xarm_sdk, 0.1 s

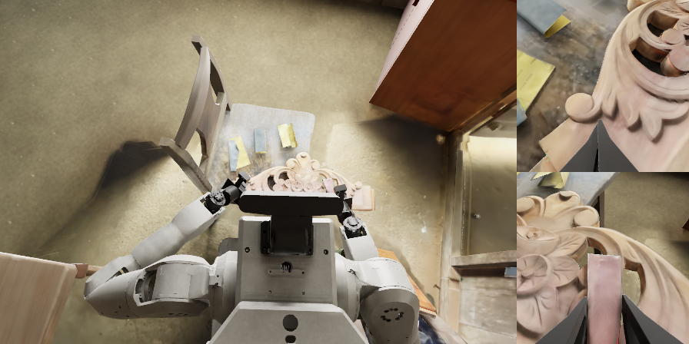R 358 -240 36, 80 21 -56, 25 -97 0, 31. L 379 116 36, 53 -50 -69, -69 -72 0, 0. Camera 34 50 1290, 31 1 -95, 2 -100 -1
right.set_servo_cartesian([358.0, -240.3, 35.6, -179.5, -56.0, 13.8])
right.set_gripper_position(295)
left.set_servo_cartesian([379.3, 115.8, 36.0, -179.6, -46.6, -43.8])
left.set_gripper_position(0)

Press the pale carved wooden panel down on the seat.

right.set_servo_cartesian([359.2, -234.2, 46.2, -179.3, -56.1, 14.0])
right.set_gripper_position(0)
left.set_servo_cartesian([376.7, 118.5, 30.2, -180.2, -45.5, -43.1])
